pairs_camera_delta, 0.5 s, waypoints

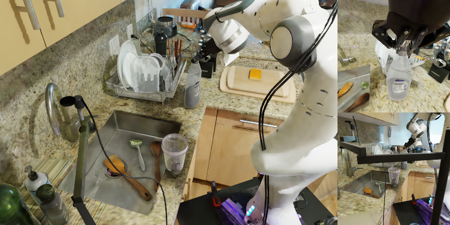R 132 -261 1162, -55 28 79, 62 -49 61, 30. Camera 961, 0 -78 -63

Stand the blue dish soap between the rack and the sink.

position x=-61 y=+52 z=-58 rotation rx=+0.8 ry=-14.3 rz=-10.9 grip=-30
